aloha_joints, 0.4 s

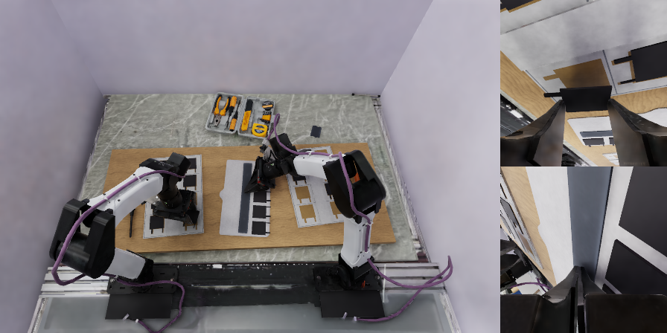R joints 28 114 63 -10 -40 41, 292 -7 32, 3 74 -67, -2 -67 -74, 0. L joints -23 83 50 -59 3 -101, 190 178 55, -4 -4 -100, 98 -21 -4, 43. Camera -164 10 964, 50 -2 -86, -1 -100 2
[-0.393, 1.446, 0.868, -1.030, 0.050, -1.764, 0.49, 0.491, 1.990, 1.101, -0.177, -0.697, 0.712, 0.00]

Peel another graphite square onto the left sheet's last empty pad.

[-0.363, 1.388, 0.783, -0.973, 0.051, -1.992, 0.37, 0.490, 1.996, 1.097, -0.191, -0.666, 0.702, 0.00]
